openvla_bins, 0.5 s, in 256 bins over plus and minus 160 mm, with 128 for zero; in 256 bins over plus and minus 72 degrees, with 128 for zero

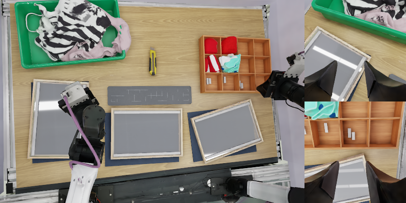R 437 -55 806, -17 -45 88, 98 -1 18, 48. L -257 -29 710, -52 -77 39, 86 -48 19, 47. Camera 864, 18 -7 -98

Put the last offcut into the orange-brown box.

done
